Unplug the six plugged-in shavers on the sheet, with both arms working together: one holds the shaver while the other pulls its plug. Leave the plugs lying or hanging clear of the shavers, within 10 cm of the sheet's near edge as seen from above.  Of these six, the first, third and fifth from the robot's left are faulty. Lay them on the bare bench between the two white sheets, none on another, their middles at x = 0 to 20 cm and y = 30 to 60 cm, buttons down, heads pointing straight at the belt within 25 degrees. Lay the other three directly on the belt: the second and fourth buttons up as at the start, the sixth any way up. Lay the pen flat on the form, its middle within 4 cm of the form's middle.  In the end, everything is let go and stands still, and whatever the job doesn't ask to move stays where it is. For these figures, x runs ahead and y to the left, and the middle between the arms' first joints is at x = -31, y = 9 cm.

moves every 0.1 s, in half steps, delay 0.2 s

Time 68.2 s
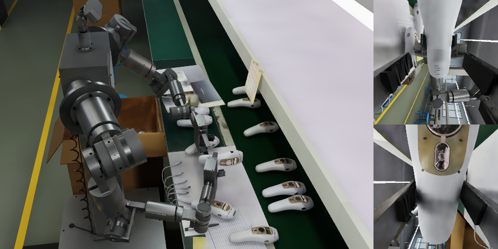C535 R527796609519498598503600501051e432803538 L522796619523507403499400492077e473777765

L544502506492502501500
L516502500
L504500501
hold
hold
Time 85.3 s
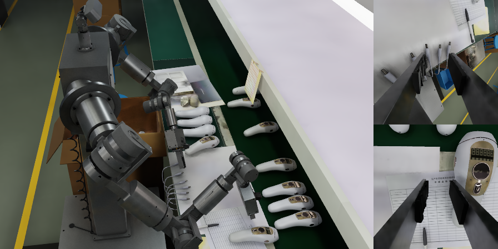C535 R554819546523597504516500401027e488797506 L491813613524576440477444420028e472779736

R380524503498498512500
R379534500498498512500
R381540501498498512500
R405534500499498510500
R427526501499498508500
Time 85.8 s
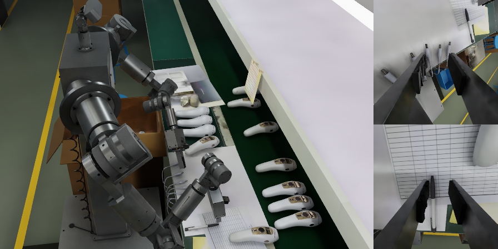C535 R521826546512599502517500401026e473804503 L491813613524576440477444420028e472779736

R460514500
R486506500
R496502501
hold
hold
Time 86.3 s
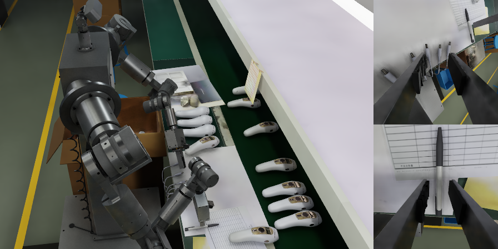C535 R511830546508600502518500402026e463807501 L491813613524576440477444420028e472779736

hold
R502502498
R502506498
R505514497500496500500
R507522497
R502522498
R498522498
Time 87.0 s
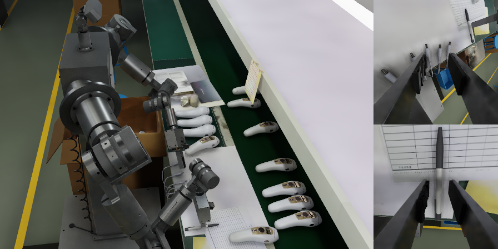C535 R512832546508600502519501402026e462807500 L491813613524576440477444420028e472779736

R498516498
R498508500e506498489
Re510498489
hold
R500500498500500500474
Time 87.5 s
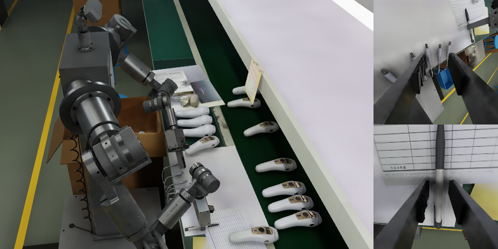C535 R512836546508600502519501402026e461807498 L491813613524576440477444420028e472779736

R500500498500500500474
R500500500500500500492
R500500500500500500492
R500500500500500500492
hold
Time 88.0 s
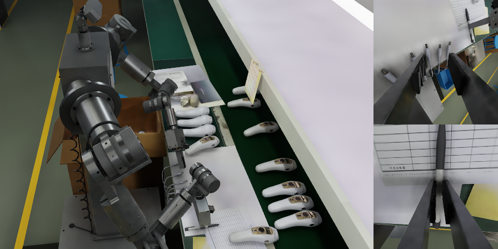C535 R512836546508600502519501402008e462807498 L491813613524576440477444420028e472779736

hold
R500488500
R500476500
R502478500
R502482500
R502490500
Re511498496
hold
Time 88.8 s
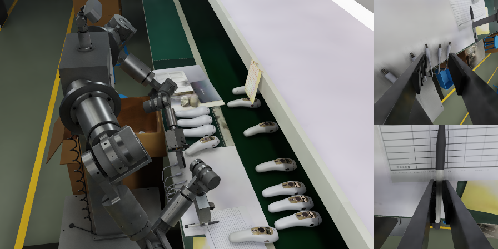C535 R512831546508600502519500402008e464806499 L491813613524576440477444420028e472779736

hold
hold
hold
R504498501
R510498501
R534496503
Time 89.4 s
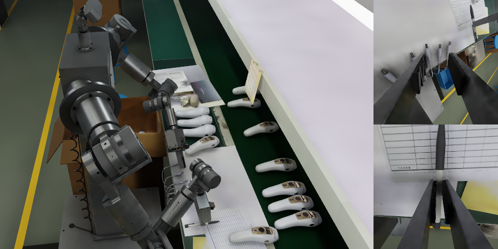C535 R512831546508600502519501402008e467806498 L491813613524576440477444420028e472779736

R556492502
R574494491
R585496482498498500492
R582496476
R577498473
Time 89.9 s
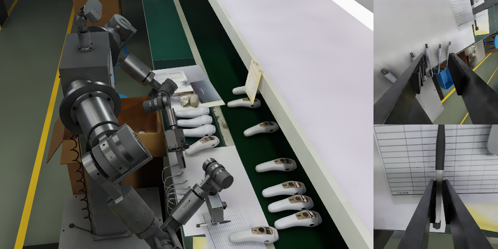C535 R528830545508600502520500402008e475803499 L491813613524576440477444420028e472779736

R549506481
R526512490
R511518496
R502522498
R500516498
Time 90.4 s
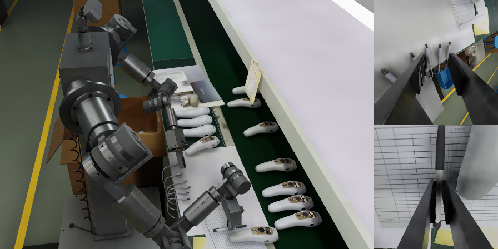C535 R540832540508600502520500402008e482800498 L491813613524576440477444420028e472779736

R500508500
hold
hold
R498500500500500500514
R498500500500500500512
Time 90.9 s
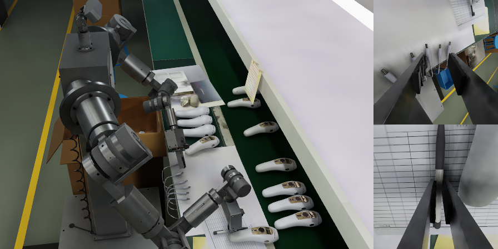C535 R541834540508600501520500402008e481800497 L491813613524576440477444420028e472779736

hold
hold
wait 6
R500494500
R500490500
R502468500
